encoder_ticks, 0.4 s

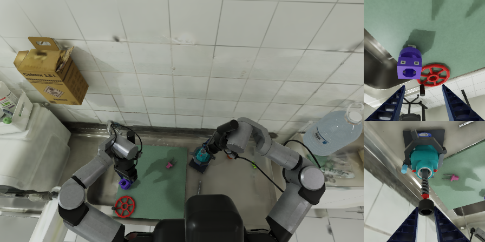R joints -105 -66 64 -100 -107 77 96, 420 -64 260, 20 29 -94, -83 55 -1, 26. L joints -106 86 -99 -101 112 93 85, 289 343 131, -27 11 -96, -51 -86 5, 59. Camera 58 50 1170, 48 0 -88, -2 -100 -1
848,1294,2776,914,836,2928,3146,26,847,3021,922,896,3322,3104,3015,59

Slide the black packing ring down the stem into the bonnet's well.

848,1294,2776,914,836,2928,3146,0,855,3034,917,874,3292,3086,3041,59
